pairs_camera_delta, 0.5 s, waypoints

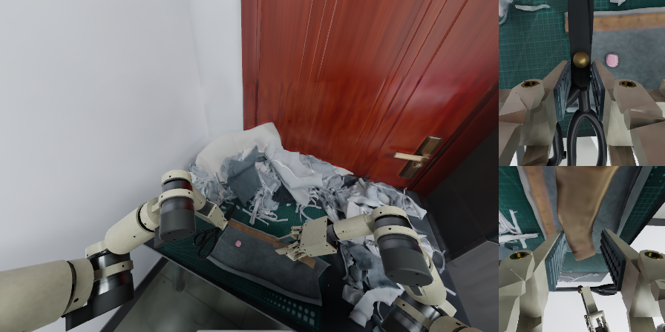R 105 257 547, -56 49 67, -36 58 -73, 31. L -106 207 599, 13 57 81, 89 30 -35, 18. Base. Camera 674, 1 -77 -63

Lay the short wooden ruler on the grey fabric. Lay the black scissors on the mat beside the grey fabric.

R: position x=+0 y=+0 z=+0 rotation rx=+0.0 ry=-0.1 rz=+0.0 grip=-22 | L: position x=+0 y=+0 z=+0 grip=-15 | base forward=+10 left=+23 turn_left=+2.3
